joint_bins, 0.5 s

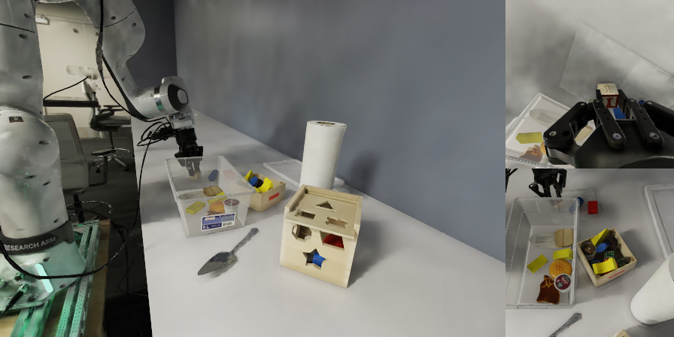R joints 22 3 16 -138 -25 139 112, 408 267 37, 16 -21 -96, 80 60 0, 30. Camera 205 -629 374, 43 84 -33, 90 -44 5

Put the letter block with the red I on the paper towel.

128 128 128 128 128 128 128 0
